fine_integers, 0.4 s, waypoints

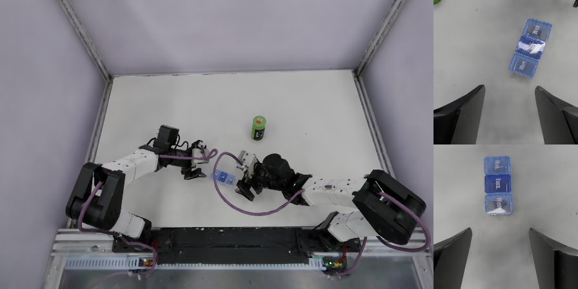R 196 -30 49, 36 77 -53, 90 -43 -2, 72. L 251 99 62, 7 -83 -55, -99 2 -16, 63. Camera -170 15 955, 49 4 -87, 0 -100 -4
19582,-3013,4891,-20053,-12514,-10964,7186,25067,9888,6210,15691,-17502,10128,6349

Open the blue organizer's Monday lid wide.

20291,-1745,6578,-19483,-12442,-11538,7202,24414,9421,6648,15129,-17496,10032,6234
